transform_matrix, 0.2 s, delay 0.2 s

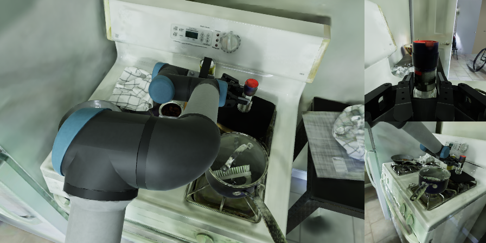R 772 -9 129, 7 -99 -11, -100 -7 0, 37. Camera 147 -2 778, 57 19 -80, 31 -95 0
matrix: 0.006 -0.997 0.072 0.772 -0.114 -0.073 -0.991 -0.009 0.994 -0.002 -0.114 0.129; gripper: 0.037

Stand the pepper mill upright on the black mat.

matrix: 0.016 -0.997 0.073 0.772 -0.113 -0.074 -0.991 -0.009 0.994 0.008 -0.113 0.121; gripper: 0.000
